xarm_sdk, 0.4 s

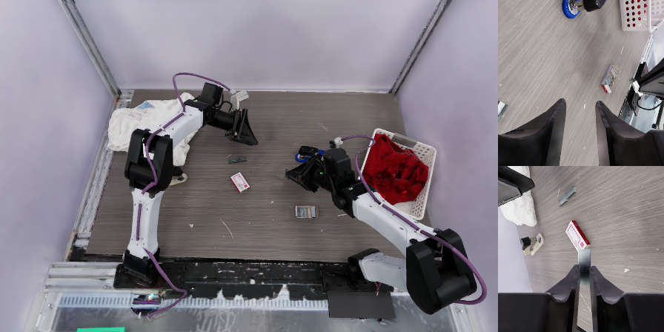R 288 -119 125, 67 48 -56, -21 -61 -76, 11. L 415 4 122, 1 -88 -47, -43 -43 79, 29. Camera -166 -1 948, 50 2 -86, 1 -100 -1
right.set_servo_cartesian([287.6, -118.9, 125.2, -126.4, -18.3, -41.6])
right.set_gripper_position(108)
left.set_servo_cartesian([414.6, 4.2, 121.5, 120.5, -22.8, -12.2])
left.set_gripper_position(272)

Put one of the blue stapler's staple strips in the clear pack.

right.set_servo_cartesian([222.5, -167.0, 73.1, -165.1, -30.5, -12.4])
right.set_gripper_position(67)
left.set_servo_cartesian([405.9, 18.5, 75.2, 151.8, -29.0, -47.0])
left.set_gripper_position(281)
